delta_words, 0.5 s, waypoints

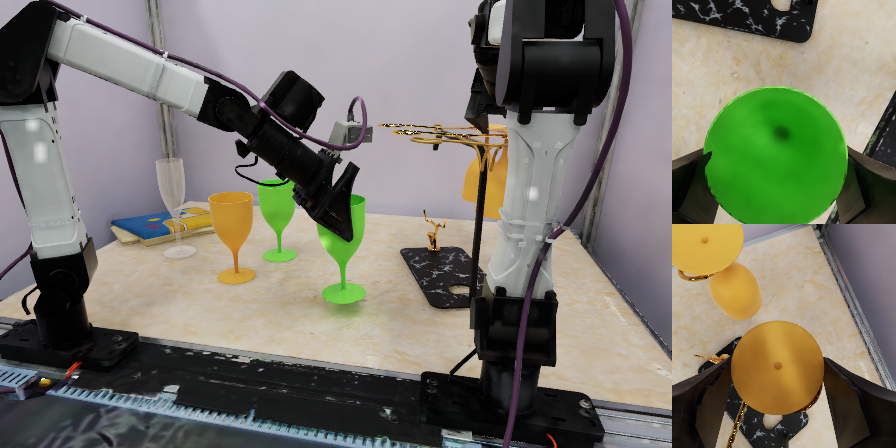R 327 110 869, 48 54 69, 83 -2 -56, 75. L 8 239 696, 75 63 21, 28 -2 -96, 80. Camera 403, 0 33 94, 100 0 0

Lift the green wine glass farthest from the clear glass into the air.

R right 5 down 4 near 3 tipaway 2 cw 1 close 10 L left 35 up 69 away 46 tipnear 9 ccw 8 tipright 11 close 11
